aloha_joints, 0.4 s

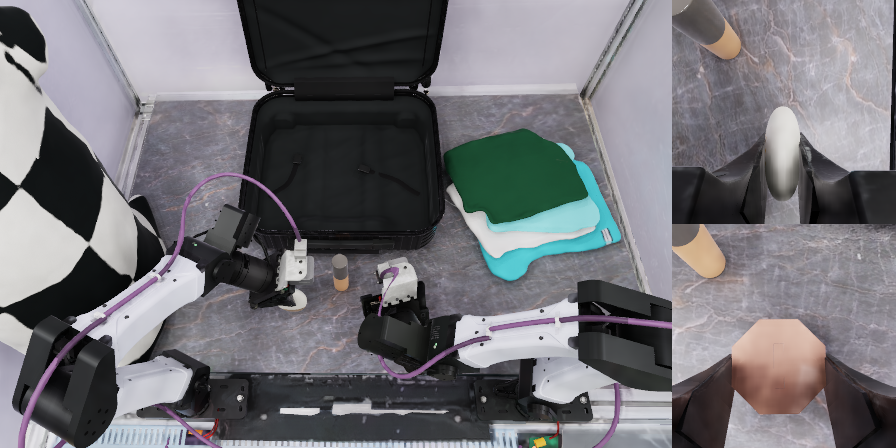R joints 78 81 30 -5 46 48, 159 -53 53, 79 23 -57, 27 -96 -2, 63. L joints -25 68 36 -35 41 56, 172 126 90, 0 -72 -69, -100 0 1, 18. Camera -171 5 969, 49 4 -87, 1 -100 -4
[-0.437, 1.182, 0.633, -0.605, 0.709, 0.970, 0.21, 1.357, 1.416, 0.531, -0.094, 0.807, 0.844, 0.73]

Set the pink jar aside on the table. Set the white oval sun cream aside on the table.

[-0.420, 0.890, 0.449, -0.518, 0.496, 0.590, 0.00, 1.430, 1.529, 0.539, -0.082, 0.846, 0.924, 0.25]
